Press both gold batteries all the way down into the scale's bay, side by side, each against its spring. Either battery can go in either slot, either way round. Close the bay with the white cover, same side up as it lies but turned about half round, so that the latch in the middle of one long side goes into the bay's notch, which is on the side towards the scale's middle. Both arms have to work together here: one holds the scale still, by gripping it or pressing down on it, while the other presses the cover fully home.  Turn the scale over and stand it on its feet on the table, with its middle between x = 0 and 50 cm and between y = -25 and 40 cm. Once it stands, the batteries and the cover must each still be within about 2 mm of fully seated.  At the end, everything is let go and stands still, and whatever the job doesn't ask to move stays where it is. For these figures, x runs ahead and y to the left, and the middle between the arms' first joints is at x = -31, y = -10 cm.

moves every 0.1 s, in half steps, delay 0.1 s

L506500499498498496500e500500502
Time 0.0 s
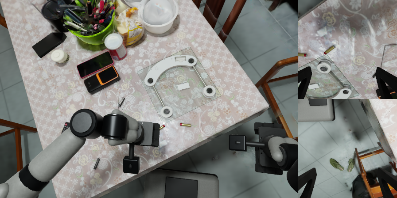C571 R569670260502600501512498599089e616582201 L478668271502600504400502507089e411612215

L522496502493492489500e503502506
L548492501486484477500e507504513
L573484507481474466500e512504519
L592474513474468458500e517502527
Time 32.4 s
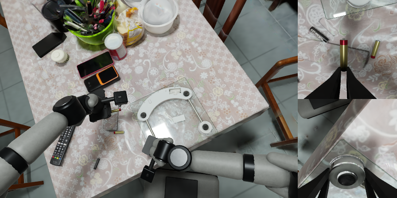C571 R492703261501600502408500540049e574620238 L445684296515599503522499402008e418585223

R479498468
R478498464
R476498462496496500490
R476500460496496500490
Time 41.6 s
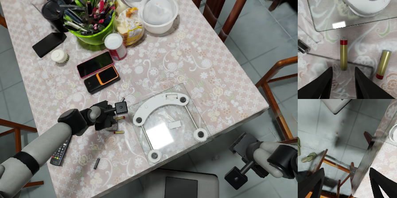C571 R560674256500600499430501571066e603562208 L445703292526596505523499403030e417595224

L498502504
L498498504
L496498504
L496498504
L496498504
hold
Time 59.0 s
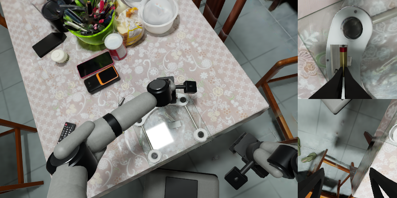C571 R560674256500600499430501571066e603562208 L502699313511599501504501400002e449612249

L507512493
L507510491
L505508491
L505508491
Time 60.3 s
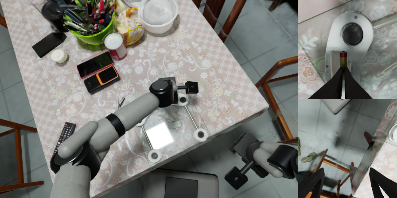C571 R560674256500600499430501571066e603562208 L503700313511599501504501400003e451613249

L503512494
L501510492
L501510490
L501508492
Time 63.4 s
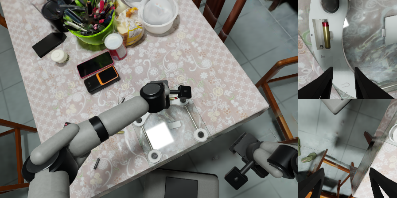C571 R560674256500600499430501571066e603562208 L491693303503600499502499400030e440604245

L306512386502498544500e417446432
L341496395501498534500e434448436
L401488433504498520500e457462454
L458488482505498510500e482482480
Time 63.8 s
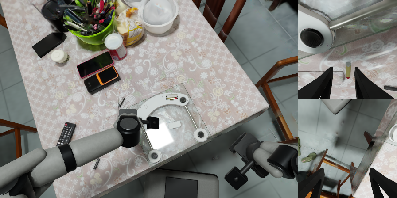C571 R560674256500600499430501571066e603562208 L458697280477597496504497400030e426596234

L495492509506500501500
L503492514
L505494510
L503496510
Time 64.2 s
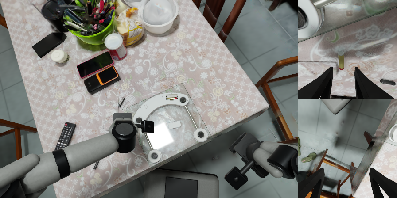C571 R560674256500600499430501571066e603562208 L455696278474597497505498400030e424594231

L501496510
L501496510
L501498506
hold
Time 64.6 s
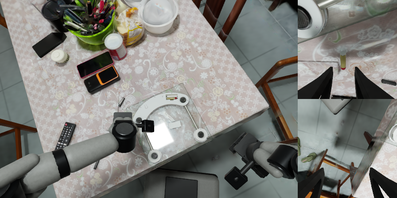C571 R560674256500600499430501571066e603562208 L455695279475597498505499400030e424594231

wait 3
L500514500
L500524500
L502528498
L502522496
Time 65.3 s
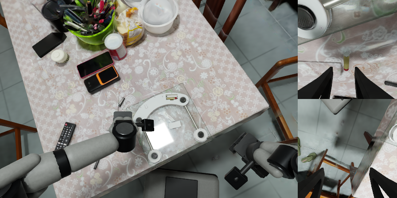C571 R560674256500600499430501571066e603562208 L455697280474597500505501400030e424595232

L504516500
L504516504
L502518500
L504518498
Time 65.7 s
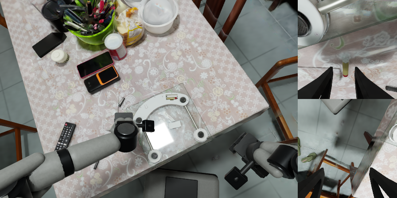C571 R560674256500600499430501571066e603562208 L455700280474597499505501400030e425597232

L502512500
L502512502
L502514500
L504514498
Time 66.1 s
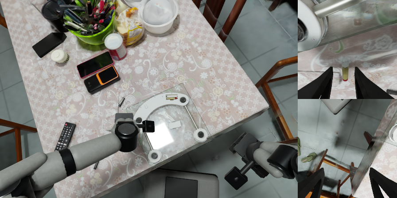C571 R560674256500600499430501571066e603562208 L455702280474597499505501400030e425599232

L504510498
L502504500
hold
hold
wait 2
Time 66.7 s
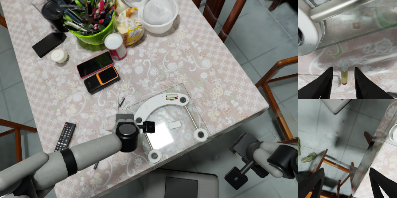C571 R560674256500600499430501571066e603562208 L455703279474597499505500400030e425600233

hold
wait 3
L500508498500502500495
L500512498500502500495
L500510496498500500495
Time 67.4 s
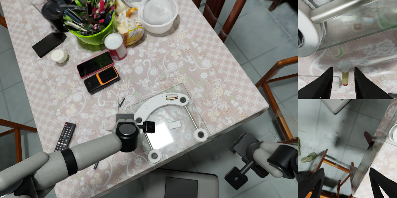C571 R560674256500600499430501571066e603562208 L455704280475597499504500400027e426600233

L502504498
L502500500500500500495
L500500498500500500495
L500500498500500500490
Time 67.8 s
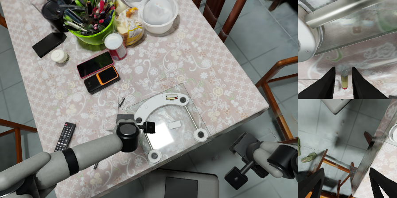C571 R560674256500600499430501571066e603562208 L455705279475597499504500400022e426601233

L500500498500500500490
L500500500500500500491
L500500500500500500494
L500500500500500500495
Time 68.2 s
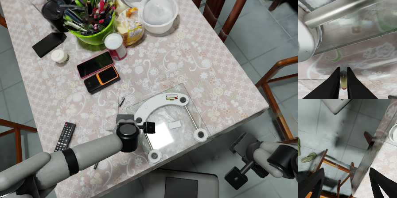C571 R560674256500600499430501571066e603562208 L455705279475597499504500400009e426601233

L500500500500500500495
L500500500500500500495
L500484500500500500505
L500468500
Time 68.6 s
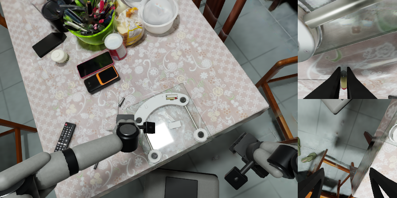C571 R560674256500600499430501571066e603562208 L455705279475597499504500400009e426600233

L513452505
L522442516
L530440517
L536442515
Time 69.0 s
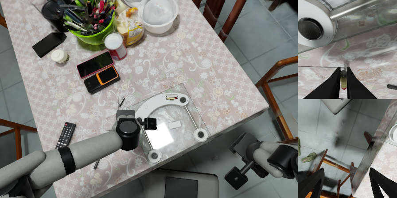C571 R560674256500600499430501571066e603562208 L458696282475597500503501400009e426596233

L523466506
L508488497
L499502490
L497504486
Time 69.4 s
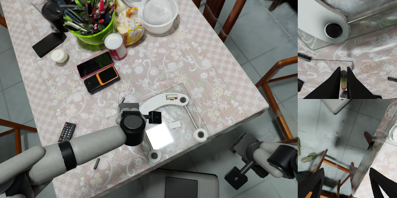C571 R560674256500600499430501571066e603562208 L462689286475597502502503400009e427593235

L497504486
L497504486
L497502492
L500500496
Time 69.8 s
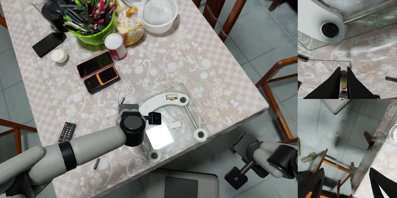C571 R560674256500600499430501571066e603562208 L462689285475597501503501400009e427593235

hold
hold
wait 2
L509502511e507506507
L536506543504502496500e522520524
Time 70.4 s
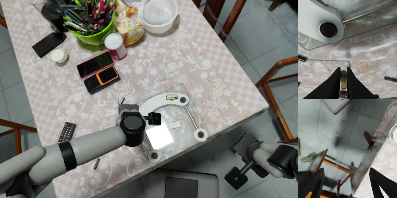C571 R560674256500600499430501571066e603562208 L462689284475597499504500400009e428593236

L578512585507506489500e546538544
L616510616510508481500e568550556
L652508618508508475500e588558560
L667508603503506472500e600560555
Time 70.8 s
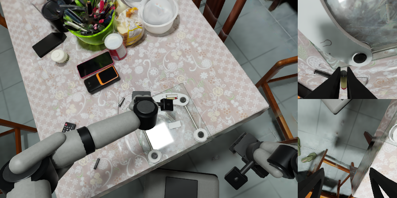C571 R560674256500600499430501571066e603562208 L477691300482598503503504400009e438600243

L669508582499504470500e605556546
L654506558495502472500e598546535
L626504534494502476500e581534522
L582502516494502484500e551520511
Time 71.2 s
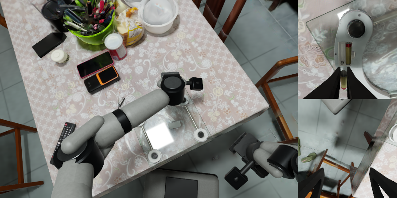C571 R560674256500600499430501571066e603562208 L506692315501600502503502400009e455609251

L537500507497502494500e522508504
L505500506
L499500506
L497500506
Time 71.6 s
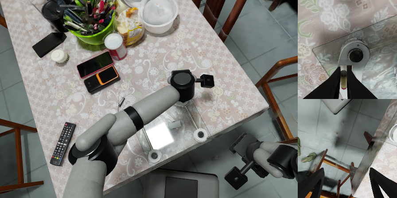C571 R560674256500600499430501571066e603562208 L514692316505600500502500400009e461611253

L497500506
L499500506
hold
hold
hold
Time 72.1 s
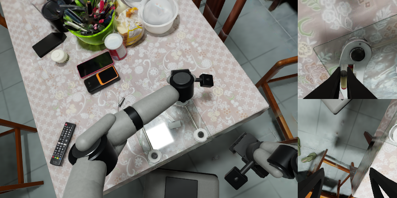C571 R560674256500600499430501571066e603562208 L514692317505600500502500400009e461611253

hold
L498506498500500496500
L496510496
L491512495500498496500
L496508498
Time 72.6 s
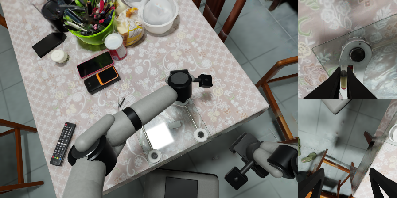C571 R560674256500600499430501571066e603562208 L513693317506600499502499400009e460612252

L500506502
L500506502
L500508502
L500506502
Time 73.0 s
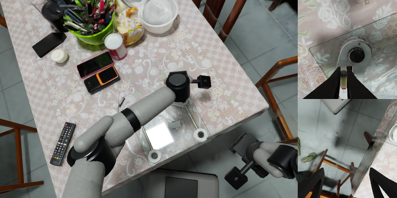C571 R560674256500600499430501571066e603562208 L513695316507600499502499400009e459613252

L498506502
L498502504
L498500504
hold
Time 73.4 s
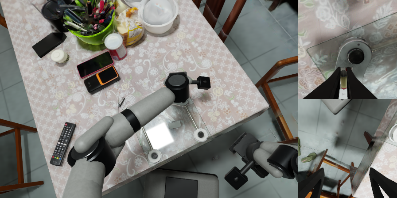C571 R560674256500600499430501571066e603562208 L512696316508600499503499400009e459614252

hold
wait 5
L498504500
L494508503
L492512503
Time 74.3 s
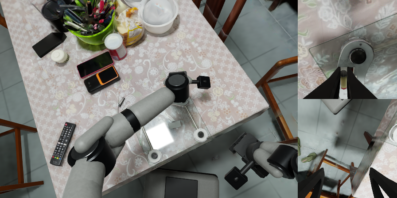C571 R560674256500600499430501571066e603562208 L512696316508600500502500400009e459614252

L490516501
L488516499
L484512500
L486508501
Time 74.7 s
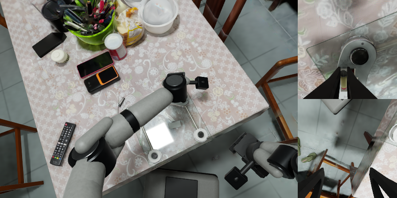C571 R560674256500600499430501571066e603562208 L511698316508600499502499400009e459615252

L486506501
L486506501500500504500
L488506501501500506500
L488508501501498508500
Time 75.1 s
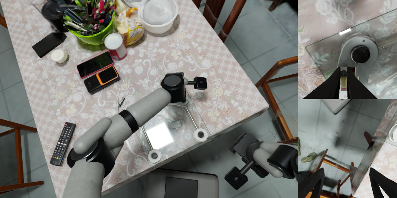C571 R560674256500600499430501571066e603562208 L510699317508600500502499400009e459615251

L488508501501498510500
L488510499501498512500
L488512497499498514500
L487514495497498512500
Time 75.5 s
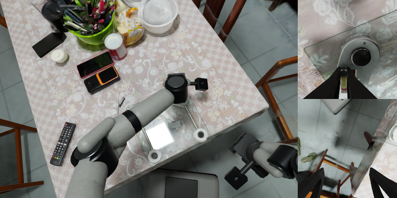C571 R560674256500600499430501571066e603562208 L510700317504600500502500400009e461615252

L488510497499498508500
L486506499501498506500
L486506499
L486506499
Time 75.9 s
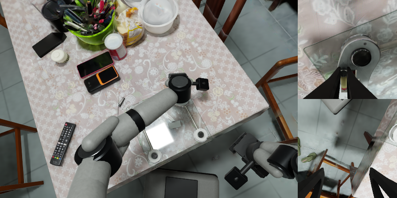C571 R560674256500600499430501571066e603562208 L510700317502600500502500400009e463614252

L486506499
L486506499
L488506499
L486506499
L492504501500498504490
L496502500
L496502500500500504514
L496502500500500502509
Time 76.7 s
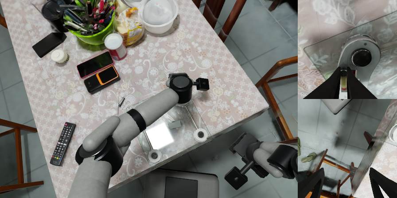C571 R560674256500600499430501571066e603562208 L510700317500600500502500400009e463614252

L496502500500500502507
hold
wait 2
L504488498
L506478497
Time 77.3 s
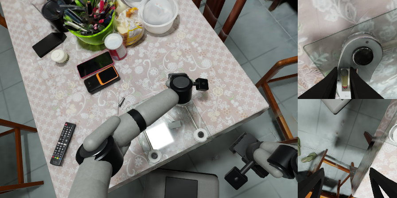C571 R560674256500600499430501571066e603562208 L509700317499600500503500400017e464614253

L508476497499500510500
L516474496498500518500
L520484498499502512489
L518494498498502502489
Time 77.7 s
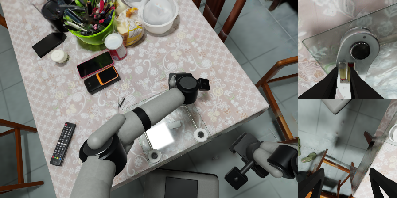C571 R560674256500600499430501571066e603562208 L510698316491600500503500400014e467612253

L500504498
L496506498498500500505
L502502498498500498505
L502502498
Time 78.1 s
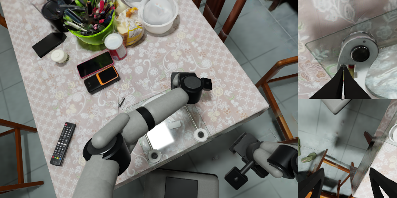C571 R560674256500600499430501571066e603562208 L510697317490599500503500400002e469612254

L502500498
L502500498
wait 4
L498504496
L495508494
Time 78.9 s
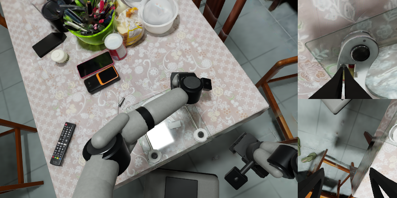C571 R560674256500600499430501571066e603562208 L510698317489599500503500400003e468612254

L487512493
L487514493
L483516494
L487514493
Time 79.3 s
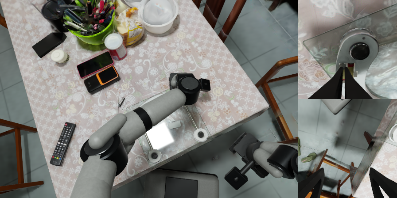C571 R560674256500600499430501571066e603562208 L509698316490600500502500400003e467612253

L485516493
L481518492
L477520492
L475522492
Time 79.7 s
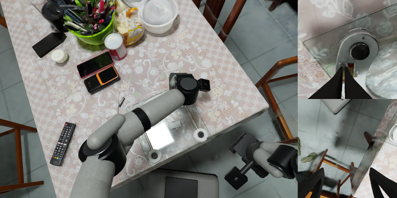C571 R560674256500600499430501571066e603562208 L509698316491600501502501400003e466612253

L473524493
L473524493
L473522493
L473522493
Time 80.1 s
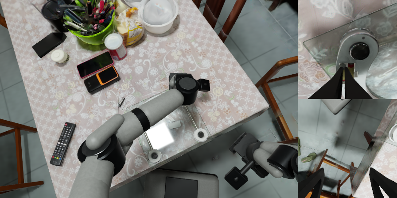C571 R560674256500600499430501571066e603562208 L509698316492600501501501400003e465612253

L473522491
L473522493
L473522493
L473522491498496504500
L473522491498496504500
L471522491498496504500
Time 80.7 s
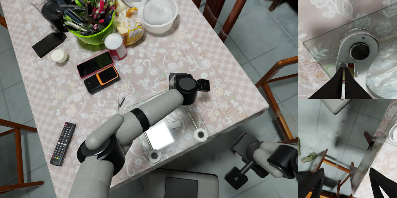C571 R560674256500600499430501571066e603562208 L509698316492600501501501400003e465612253

L467522491498496504500
L465522489498496504500
L463522489499496506500
L469520489497496506500
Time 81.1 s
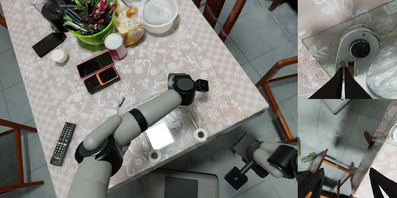C571 R560674256500600499430501571066e603562208 L507699316492600501501501400003e464612253

L485512493
L492508497
L492508497
L492508497
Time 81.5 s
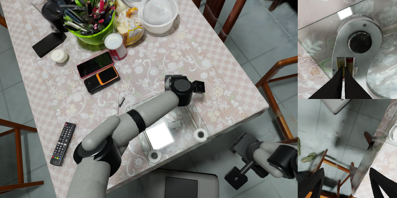C571 R560674256500600499430501571066e603562208 L505700315490600500502501400003e463613252

L492506497
L492506497
L492508497
L492506497
L494506497
L494506497
L494506497
L494508497
L493510495
L493514495
L495516494
L496516496
L498514496
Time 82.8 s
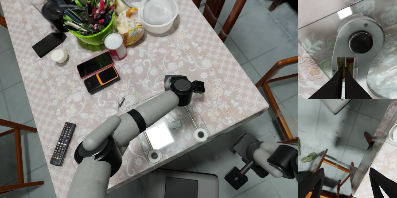C571 R560674256500600499430501571066e603562208 L504701315490600500503500400003e463613253

L497512494
L497512494
L497512494
L497512494
L497512494
L497512494
L497512494
L497512494
L500502498
L500492500
L500484500
L500478502
